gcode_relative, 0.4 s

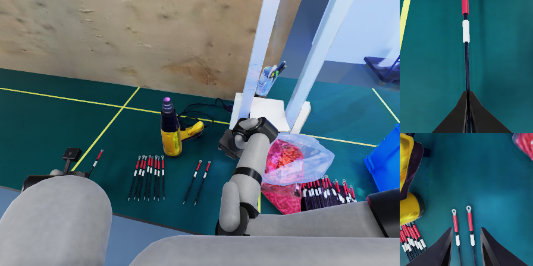R 553 -37 110, 42 31 -85, -37 -80 -48, 30. L 444 469 57, 58 -3 -81, -6 -100 0, 3. Base. Camera 66 60 690, 70 -1 -71, 1 -100 2

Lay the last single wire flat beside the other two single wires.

T1 G91 G1 X0.0 Y0.0 Z0.0 A0.0 B0.0 C0.0 S30.0
T2 G91 G1 X-13.4 Y-52.2 Z0.9 A-0.3 B0.2 C-2.1 S0.0
